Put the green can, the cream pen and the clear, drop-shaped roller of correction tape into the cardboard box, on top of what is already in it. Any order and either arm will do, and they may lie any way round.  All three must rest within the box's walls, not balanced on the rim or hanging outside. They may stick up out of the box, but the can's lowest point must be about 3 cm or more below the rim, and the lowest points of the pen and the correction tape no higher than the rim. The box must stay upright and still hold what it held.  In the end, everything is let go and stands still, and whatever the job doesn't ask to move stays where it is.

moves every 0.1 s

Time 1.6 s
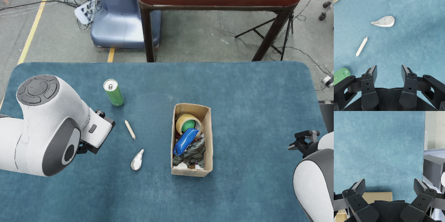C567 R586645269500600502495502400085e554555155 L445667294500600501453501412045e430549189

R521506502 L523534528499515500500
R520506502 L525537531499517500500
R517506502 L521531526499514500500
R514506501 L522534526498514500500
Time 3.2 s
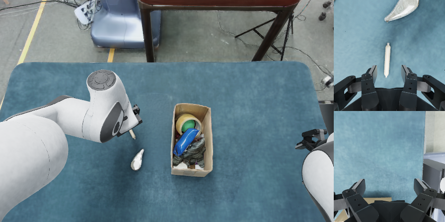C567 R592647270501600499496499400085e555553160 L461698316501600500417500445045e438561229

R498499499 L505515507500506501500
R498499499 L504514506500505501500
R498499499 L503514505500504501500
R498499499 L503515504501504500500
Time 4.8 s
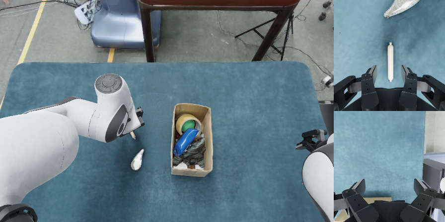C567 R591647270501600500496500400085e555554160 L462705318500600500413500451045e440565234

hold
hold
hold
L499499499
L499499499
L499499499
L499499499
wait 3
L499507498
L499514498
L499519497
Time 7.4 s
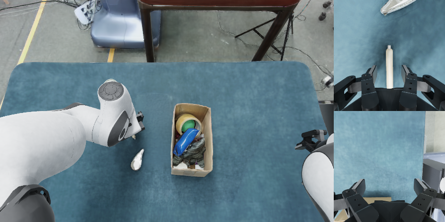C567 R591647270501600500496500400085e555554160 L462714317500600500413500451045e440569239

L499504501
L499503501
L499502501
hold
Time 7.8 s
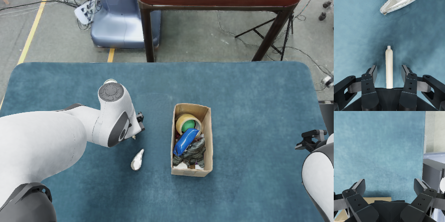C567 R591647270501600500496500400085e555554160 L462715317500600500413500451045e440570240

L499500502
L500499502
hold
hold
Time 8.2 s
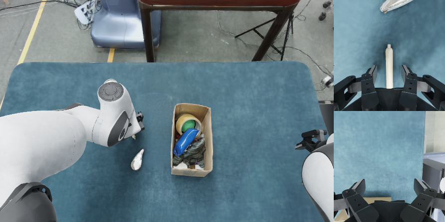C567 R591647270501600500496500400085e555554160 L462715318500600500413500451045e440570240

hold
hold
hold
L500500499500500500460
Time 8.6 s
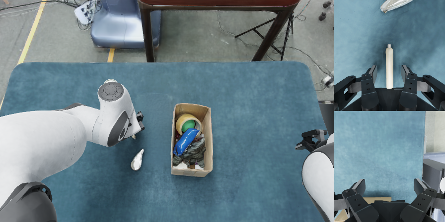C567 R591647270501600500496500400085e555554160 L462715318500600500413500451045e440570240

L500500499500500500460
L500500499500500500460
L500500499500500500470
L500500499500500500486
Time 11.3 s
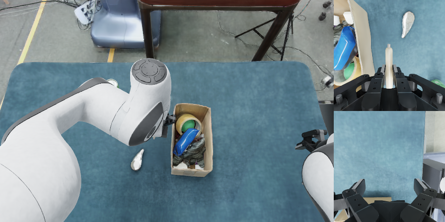C567 R591647270501600500496500400085e555554160 L492673308499600502401499513012e441555214

L530478481498514499490
L533477479498514499490
L534477479498515500490
L538477477498517500490
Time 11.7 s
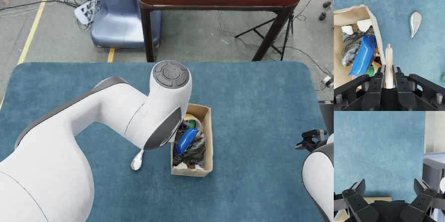C567 R591647270501600500496500400085e555554160 L503669303500600501403499526012e443555213

L531480480498515500490
L532482481498516500490
L530485482498517500490
L530487484498517500490
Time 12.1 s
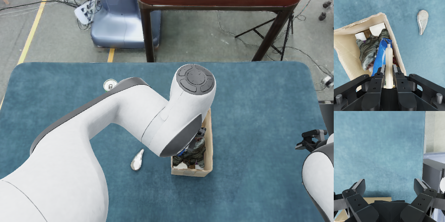C567 R591647270501600500496500400085e555554160 L512665299500600501407500537012e445555212

L526490486498514500490
L522495489498513500490
L518500492498513501490
L515503494498512501490
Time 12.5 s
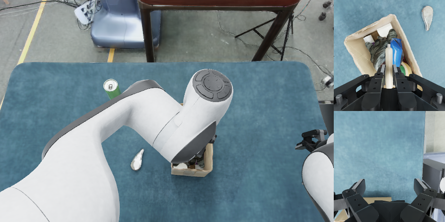C567 R591647270501600500496500400085e555554160 L520664295501600502412500547012e446555212

L513503495498511501490
L511502497498509501490
L509502498499508501490
L507503499499508501490
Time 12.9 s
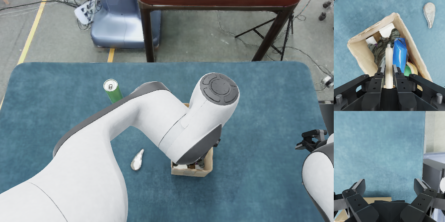C567 R591647270501600500496500400085e555554160 L523666294500600501416500554012e447556213

L506505499499508500490
L506505500499508500490
L505503501499507500490
L505501502500505500490
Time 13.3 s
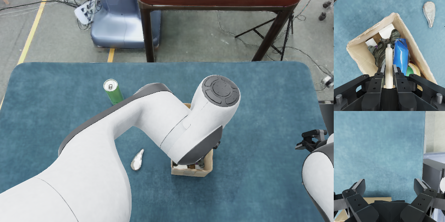C567 R591647270501600500496500400085e555554160 L523668293500600500418500557012e448556214

L505499502500504499490
L505498502500504499490
L505497502500504499490
L505497502500504499490
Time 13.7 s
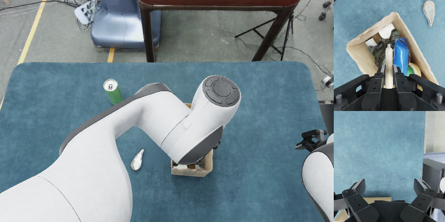C567 R591647270501600500496500400085e555554160 L524668293500600500419500558012e448556215

L504497502
L502499502
hold
L498501502
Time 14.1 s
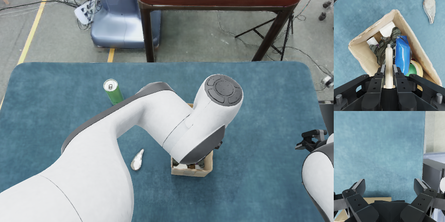C567 R591647270501600500496500400085e555554160 L525667293500600500420500560012e448557215

L498500501
hold
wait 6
L498512500
L498522500
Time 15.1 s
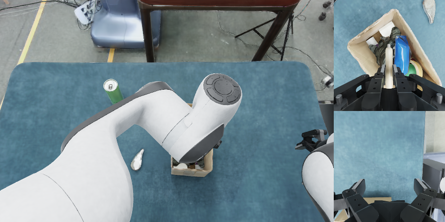C567 R591647270501600500496500400085e555554160 L525668294500600499420501560012e448557216

L498525501
L498528501
L498527501
L498523501
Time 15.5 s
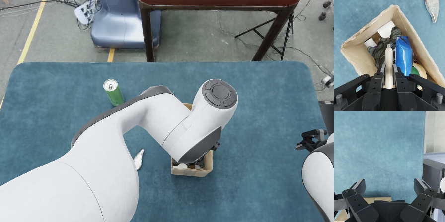C567 R591647270501600500496500400085e555554160 L525675294500600498421501561012e449559219

L498520501
L498515501502498500490
L497513501502497500490
L497512501502497500490
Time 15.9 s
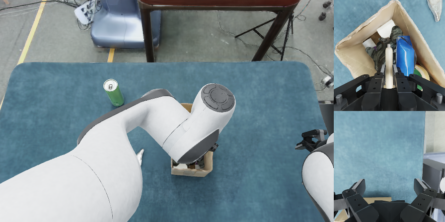C567 R591647270501600500496500400085e555554160 L525679294500600498421501561012e450560221

L497512501502497500490
L497513501502498499490
L498512501
L498509500
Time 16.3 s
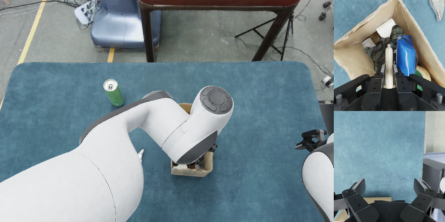C567 R591647270501600500496500400085e555554160 L525681294500600498421501561012e450560222

L497507500
L497505501
L497504501
L497504501
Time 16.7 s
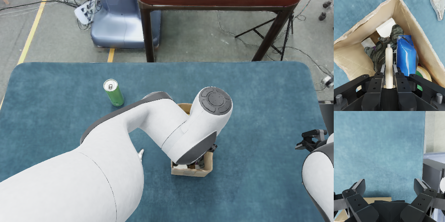C567 R591647270501600500496500400085e555554160 L525682294501600499421501561012e450561223

L497503500
L498502499
L498501498
L498500498
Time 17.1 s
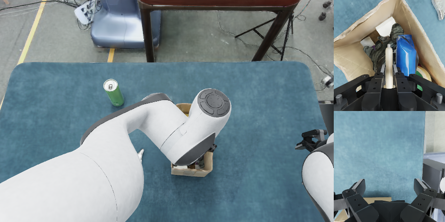C567 R591647270501600500496500400085e555554160 L525683294501600500420501560012e450561223

L497500499
L498499500
L499498500
L500497500
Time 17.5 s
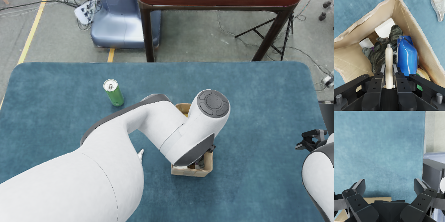C567 R591647270501600500496500400085e555554160 L524683294500600499420501560012e451561223

L501497500
L501497500
L501497499
L501497499
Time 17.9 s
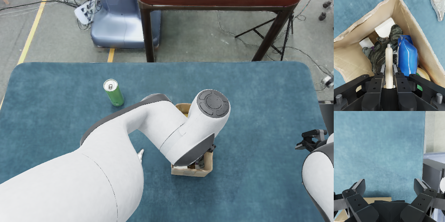C567 R591647270501600500496500400085e555554160 L524683294500600500420500560012e451560222

L500498499
hold
hold
L500500499500500501514
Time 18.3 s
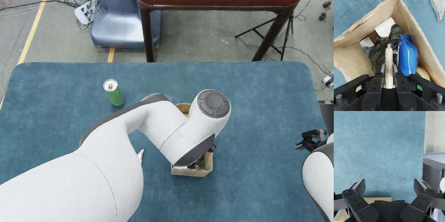C567 R591647270501600500496500400085e555554160 L524683294501600500420500560012e450560222

L500500499500500501511
L500500499500500501511
hold
hold
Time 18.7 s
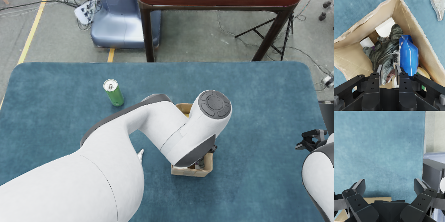C567 R591647270501600500496500400085e555554160 L524683294500600500420500560023e451560222

hold
hold
hold
hold
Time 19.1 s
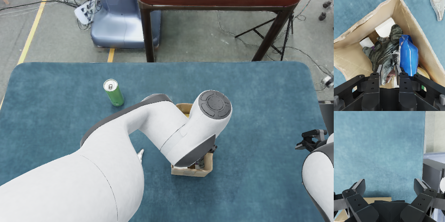C567 R591647270501600500496500400085e555554160 L524683294500600501420500560023e451560222

hold
hold
hold
L500485501
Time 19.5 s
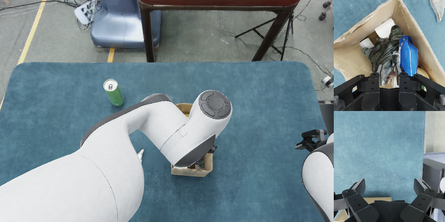C567 R591647270501600500496500400085e555554160 L524683294500600500420500560023e450560222

L499471502
L488467511500498499500
L479468520
L470475526499497498500
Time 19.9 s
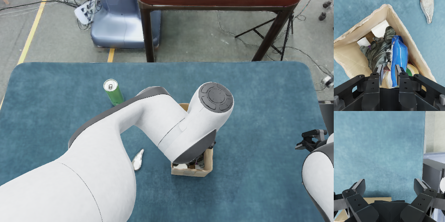C567 R591647270501600500496500400085e555554160 L520674297497600502419497558023e448558218

L476486520497498497500
L475492521497498497500
L475494521496499496500
L472494524496499496500
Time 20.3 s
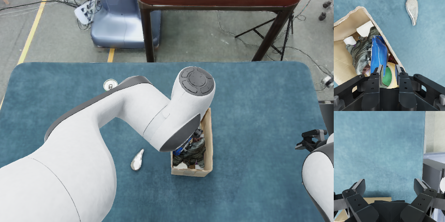C567 R591647270501600500496500400085e555554160 L511672303497600503417496556023e446557218

L479494519497500496500
L478493521497499496500
L477493522497499496500
L473492526497499496500
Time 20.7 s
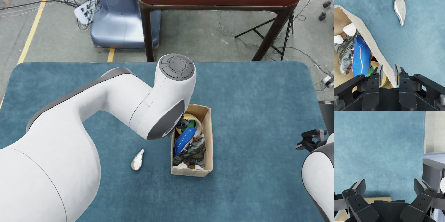C567 R591647270501600500496500400085e555554160 L501670310497600502416496554023e443557219

L480494521497500496500
L478495522497500496500
L477496523497500496500
L474496527497499496500
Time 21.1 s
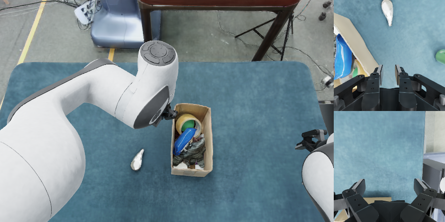C567 R591647270501600500496500400085e555554160 L491668317496600502415496552023e441557219

L481497522497499496500
L480499525497499495540
L479500527497500495540
L475501531497500495540
